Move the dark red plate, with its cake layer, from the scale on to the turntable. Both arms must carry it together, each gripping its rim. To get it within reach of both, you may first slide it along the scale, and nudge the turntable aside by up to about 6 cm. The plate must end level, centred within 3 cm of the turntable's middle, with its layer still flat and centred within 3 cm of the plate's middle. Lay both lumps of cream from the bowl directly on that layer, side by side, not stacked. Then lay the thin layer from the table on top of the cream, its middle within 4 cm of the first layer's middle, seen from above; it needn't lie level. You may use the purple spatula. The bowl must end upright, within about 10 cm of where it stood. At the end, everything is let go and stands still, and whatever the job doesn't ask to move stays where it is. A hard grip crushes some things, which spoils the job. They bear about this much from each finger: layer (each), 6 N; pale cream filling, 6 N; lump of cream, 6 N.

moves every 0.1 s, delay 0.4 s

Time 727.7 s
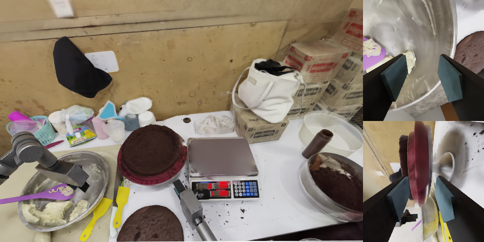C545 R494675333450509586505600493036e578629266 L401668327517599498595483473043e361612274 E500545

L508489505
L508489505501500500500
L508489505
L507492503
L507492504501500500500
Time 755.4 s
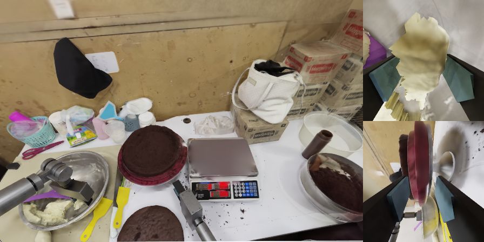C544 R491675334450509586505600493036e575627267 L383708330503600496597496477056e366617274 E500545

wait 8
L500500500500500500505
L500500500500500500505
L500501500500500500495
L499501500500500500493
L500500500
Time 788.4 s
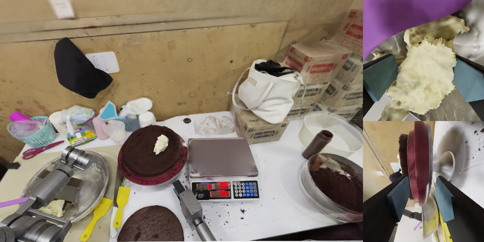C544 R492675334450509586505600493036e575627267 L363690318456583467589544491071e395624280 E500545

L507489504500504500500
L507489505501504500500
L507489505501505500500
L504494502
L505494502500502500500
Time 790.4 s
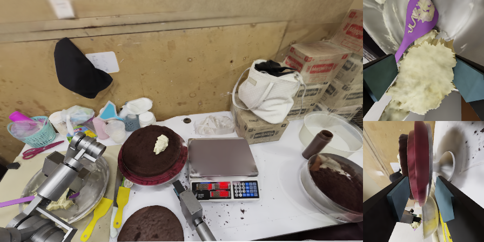C544 R492675334450509586505600493036e575627267 L377668326448583480583544466071e400624281 E500545

L506491504500503500500
L507489504500504500500
L507489505500504500500
L507489504500504500500
L508489505500504499500
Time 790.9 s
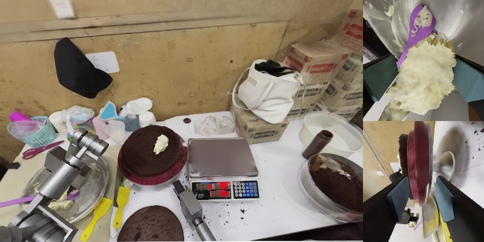C544 R492675334450509586505600493036e575627267 L380662328447583484581544460071e402623283 E500545

L508489505500504499500
L507489504500504500500
L507489504500504500500
L507489505500504500500
L507489505500505500500
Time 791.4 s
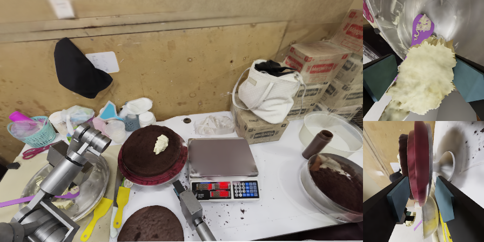C544 R492675334450509586505600493036e575627267 L384656331446583488578544454071e403621285 E500545

L505492503501503500500
L502497502
hold
hold
hold
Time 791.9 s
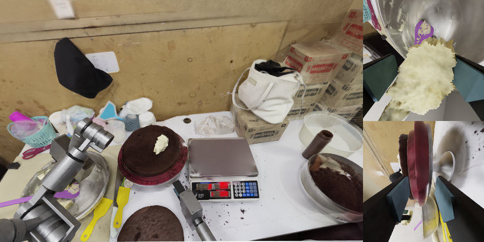C544 R492675334450509586505600493036e575627267 L387651333446584492574543449071e405619288 E500545

L508499508500505500500e503498503
L529498530500518498500e509491511
L556496553500532496500e517482520
L581490566501542496500e524473526
L599484567501549497500e528466528
L606480558502550500500e530462526
L602478545503546502500e530461522
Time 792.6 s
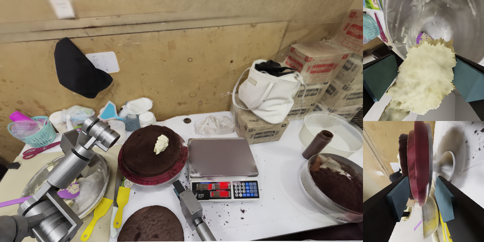C544 R492675334450509586505600493036e575627267 L400650345448585507560541431071e409614292 E500545

L587479531502539504500e527464517
L565482520502529504500e522470512
L538488510502517503500e513482506
L514496503501506502500e505494502
L502500501
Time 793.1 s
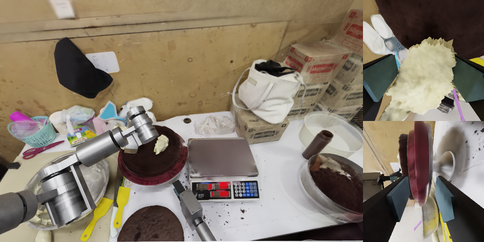C544 R492675334450509586505600493036e575627267 L453641374474585545486543411071e422599304 E500545

hold
hold
hold
L498506501
L497511502
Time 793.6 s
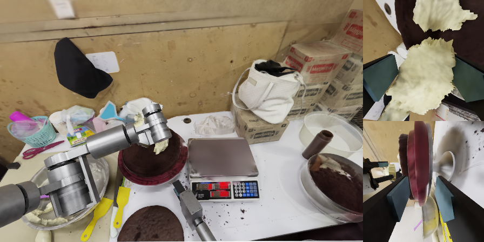C544 R492675334450509586505600493036e575627267 L462638377478584550472543414071e426592306 E500545

L496511502
L496512502e502513493
L496512502e503514491
L497513501
L497510502
L497509501
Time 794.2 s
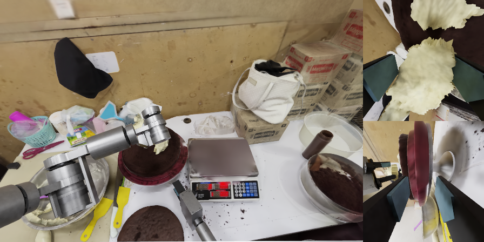C544 R492675334450509586505600493036e575627267 L460641378478583551471544415071e426593306 E500545

L497509501
L497508502
L498507502e502508495
L498506501e503508494
L499507500
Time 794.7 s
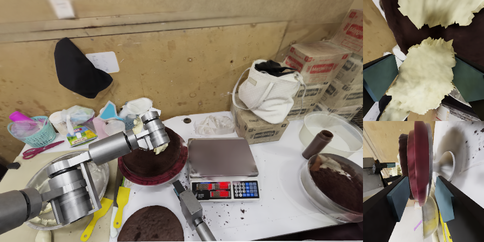C544 R492675334450509586505600493036e575627267 L459647379478584550471544415071e426597304 E500545

L499505500
L499504501498500498500
L498504501496500496500
L497503502496500497500
L498503502496500497500
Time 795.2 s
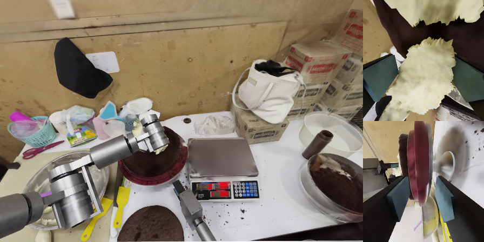C544 R492675334450509586505600493036e575627267 L458650379478584550471544415071e427599302 E500545

L499502501497500498500
L499501501496501497500
L499502501494501496500
L498502502494500496500
L499501502495500496500
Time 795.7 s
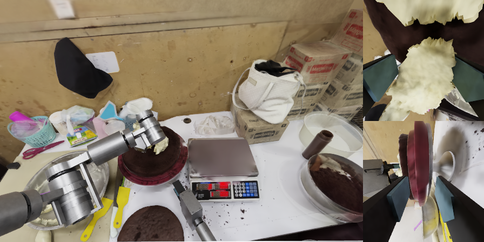C544 R492675334450509586505600493036e575627267 L457653379483588544474539412071e426598303 E500545

L499500502497500497500e493489508
L499501502496500497500e493487509
L497501503495500497500
L498501502494500496500
L499501502494500495500
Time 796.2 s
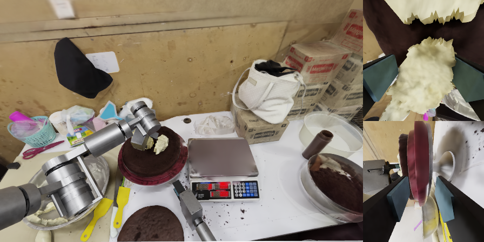C544 R492675334450509586505600493036e575627267 L458654380491593535476532408070e425594306 E500545

L499500502496500497500
L499500501496500497500
L500501501495501496500e499481508
L499501502495500496500e500478508
L496499503
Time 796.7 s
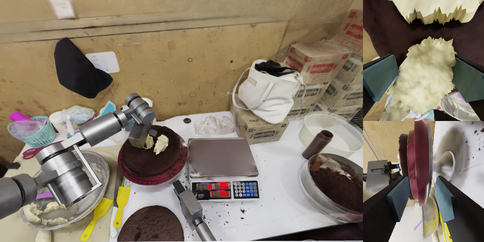C544 R492675334450509586505600493036e575627267 L456654380497597526477524406070e423587309 E500545

hold
hold
hold
L500501499500501500512
L500501500500500500512
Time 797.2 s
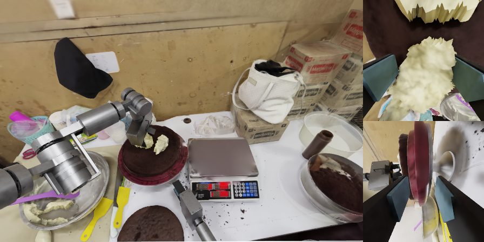C544 R492675334450509586505600493036e575627267 L456655381501598520478520404070e424580311 E500545

L500500500500500500505
hold
hold
hold
L500495499
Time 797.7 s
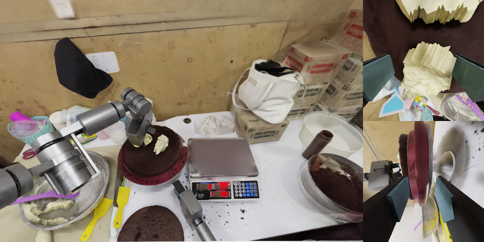C544 R492675334450509586505600493036e575627267 L456655381502598520478520405082e424580312 E500545

L500489498
L500489499
L500488499
L500487497
L500487497
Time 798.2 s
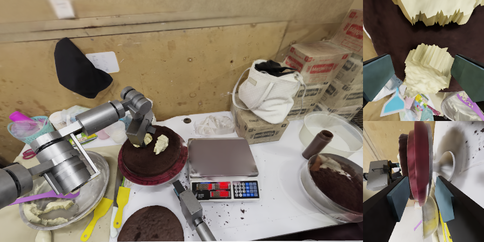C544 R492675334450509586505600493036e575627267 L457652381502598520477520405082e423581312 E500545

L500487497
L500486498
L500488498
L500489496500500500478
L501488495500500500478
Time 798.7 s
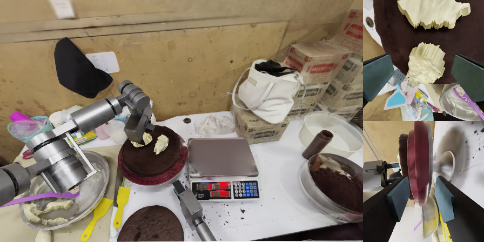C544 R492675334450509586505600493036e575627267 L457646379502598520477520405082e420580312 E500545

L501488494500500500490
L501488494
L501488494e493496502
L501489495e494495502
L500488495
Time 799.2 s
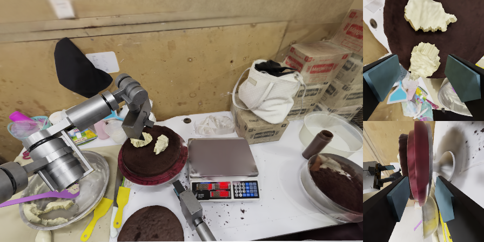C544 R492675334450509586505600493036e575627267 L457639377502598520477520405062e418580313 E500545

L501488494
L501490495
L500495498
hold
hold
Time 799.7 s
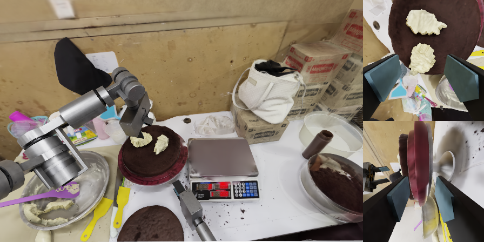C544 R492675334450509586505600493036e575627267 L457633374502598520478520405061e416579313 E500545

hold
L500502498e500503499
L498507492499497500500e498510498
L495514484498493501500e495518495
L491520477498491501500e492527492
L488524471498489500500e489535488
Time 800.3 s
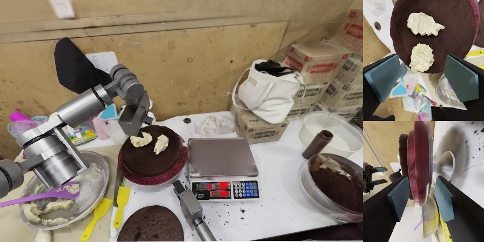C544 R492675334450509586505600493036e575627267 L458631373502598520477520405061e415580313 E500545

L485527465497486500500e487539485
L484527461497485500500e487540481
L481525458498484500500e486541478
L479524456499482500500e485540474
L479521456499482499500e486538473
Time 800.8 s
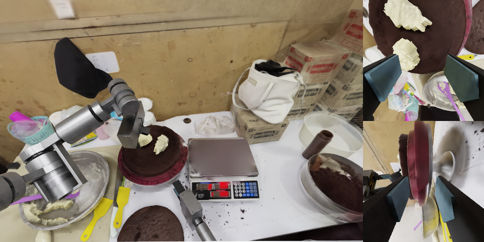C544 R492675334450509586505600493036e575627267 L452641360498599516497516401061e411593308 E500545

L479517457499483499500e487533472
L480514461499484499500e489528474
L483511467499487499500e491522477
L487508475499490499500e493516483
L492505486499494499500e496509490
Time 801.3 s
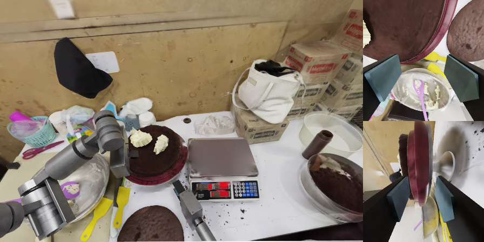C544 R492675334450509586505600493036e575627267 L441651338493599513530514406061e405611296 E500545

L497502495e499504496
hold
hold
hold
hold
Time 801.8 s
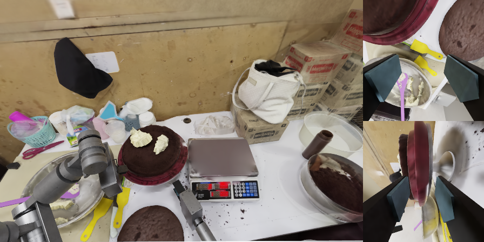C544 R492675334450509586505600493036e575627267 L436655327493599510544512411061e401620288 E500545

L501503500501499499500e500502498
L504511500502495497500e498507491
L506522500504489494500e496514482
L507530499505484492500e493519473
L508536497506481490500e492522465
L506539496508479489500e491523458
L504539494508478489500e490522453
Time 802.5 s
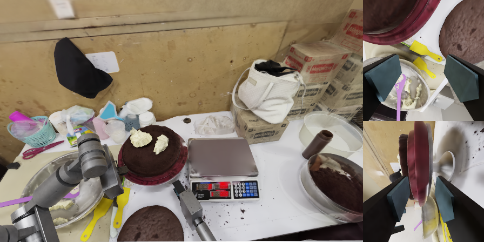C544 R492675334450509586505600493036e575627267 L437659327496599514552514416061e400623282 E500545

L502537492508479489500e490519450
L500533489509481489500e489516448
L499528486509483490500e489512447
L499523484508486491500e490508451
L500517483507490492500e491504456
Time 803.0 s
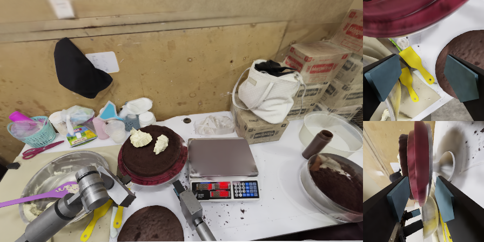C544 R492675334450509586505600493036e575627267 L441678326509595531583510445061e396633261 E500545

L500512483505493493500e492502463
L500508486504495494500e494500472
L500505491502497497500e497500483
L500503496e499500494
hold
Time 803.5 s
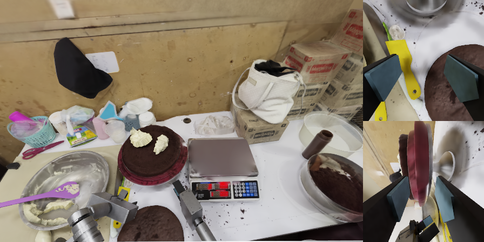C544 R492675334450509586505600493036e575627267 L441688320515587548595502468061e392638239 E500545

hold
hold
hold
L501504504500500500460
L503508508500500500460
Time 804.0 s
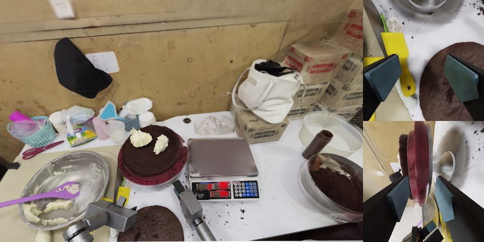C544 R492675334450509586505600493036e575627267 L441690317516586549596500470061e391638233 E500545

L504509510500500500460
L505509509500500500473
L504509509500500500487
L504510509
L504510510
L504510510
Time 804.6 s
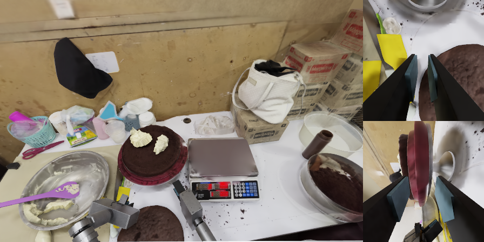C544 R492675334450509586505600493036e575627267 L443693320516586549596500470000e392638236 E500545

L504509510
L503506506
L503508503
L503513502
L503514502
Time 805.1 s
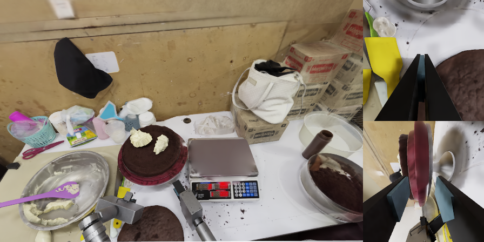C544 R492675334450509586505600493036e575627267 L445698325516586549595500470000e394638239 E500545

L502514502
L502513501
L504507495
L507501490
L508499489
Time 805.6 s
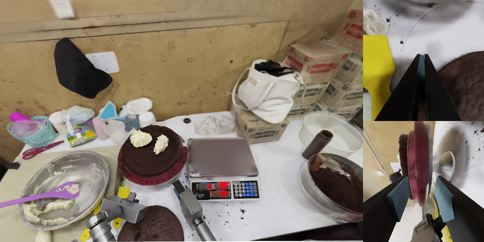C544 R492675334450509586505600493036e575627267 L447704327516586549595499470000e396638240 E500545

L507501487
L505501490
L505501490
L506501489
L507501488
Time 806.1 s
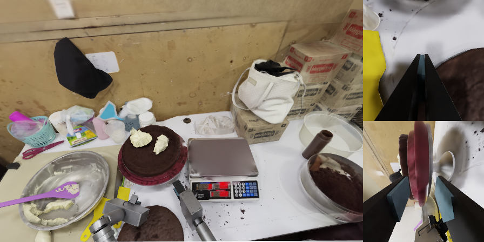C544 R492675334450509586505600493036e575627267 L449705324516585550596500471000e398639238 E500545

L504500492
L501494498
L499489502
L500487502501500500540
L499486502501500500540
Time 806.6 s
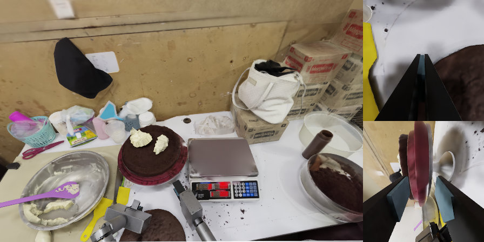C544 R492675334450509586505600493036e575627267 L452705319515585550596500471000e400639234 E500545

L499486502500500500528
L499489502500500500509
L500489502
L499487502
L500492502
